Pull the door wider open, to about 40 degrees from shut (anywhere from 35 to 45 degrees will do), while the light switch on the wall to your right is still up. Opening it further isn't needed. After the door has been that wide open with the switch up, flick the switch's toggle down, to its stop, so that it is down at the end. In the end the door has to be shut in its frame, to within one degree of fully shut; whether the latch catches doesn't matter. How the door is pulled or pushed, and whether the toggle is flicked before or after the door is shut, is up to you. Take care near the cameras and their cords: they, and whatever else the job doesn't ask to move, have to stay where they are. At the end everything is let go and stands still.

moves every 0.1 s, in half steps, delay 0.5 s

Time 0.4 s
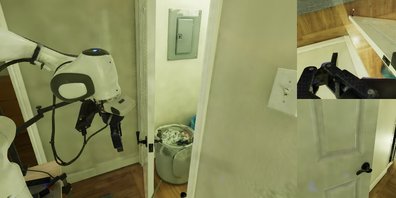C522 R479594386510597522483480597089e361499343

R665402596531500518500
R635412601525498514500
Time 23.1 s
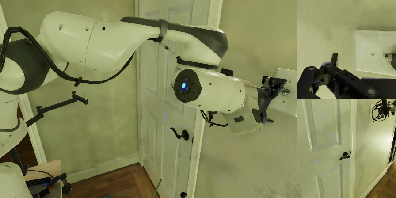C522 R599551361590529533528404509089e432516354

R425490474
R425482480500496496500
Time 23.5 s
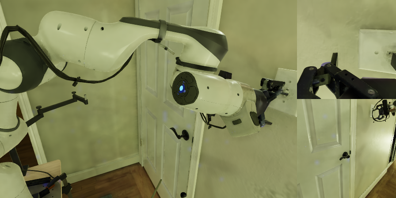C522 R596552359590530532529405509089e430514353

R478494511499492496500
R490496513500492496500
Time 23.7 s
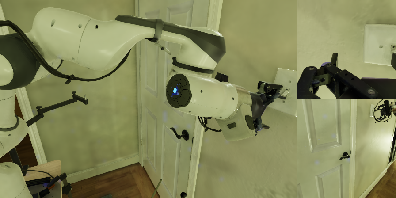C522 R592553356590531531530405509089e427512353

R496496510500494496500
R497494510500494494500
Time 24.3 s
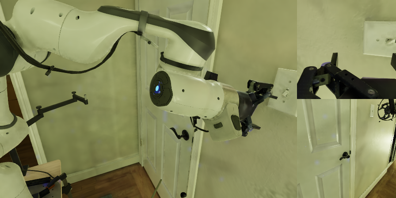C522 R585551354590531531530405509089e421507353

hold
hold
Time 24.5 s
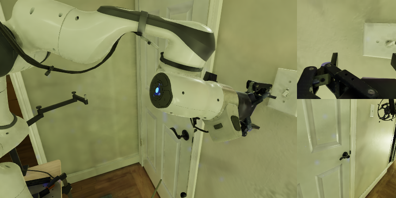C522 R585551355590529532528404509089e420507352

hold
hold
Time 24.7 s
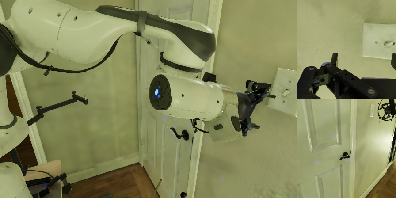C522 R585551355590529533527404509089e420507352

hold
hold
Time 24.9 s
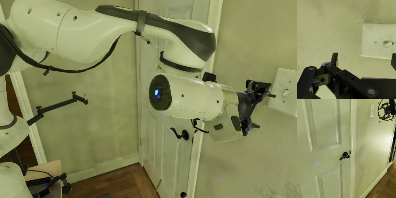C522 R585550355590528533527404509089e420507352

hold
hold
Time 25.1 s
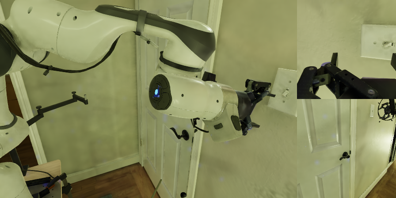C522 R585550355590528533527404509089e420507352

hold
hold
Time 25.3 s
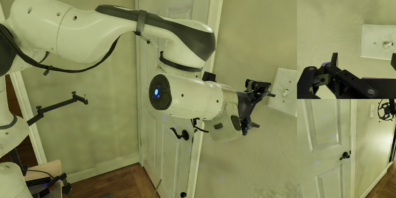C522 R585550355590528533527404509089e420507352

hold
hold
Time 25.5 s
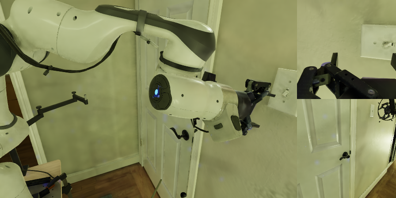C522 R585550355590528533527404509089e420507352

hold
hold
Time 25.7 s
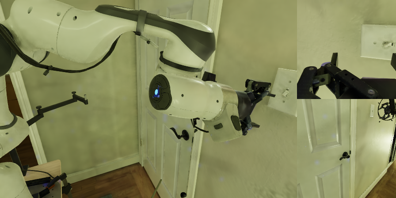C522 R585550355590528533527404509089e420507352

hold
hold
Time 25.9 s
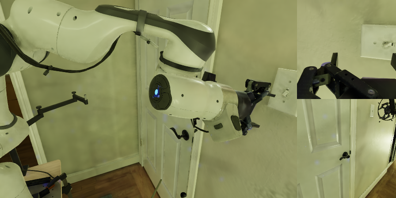C522 R585550355590528533527404509089e420507352

done
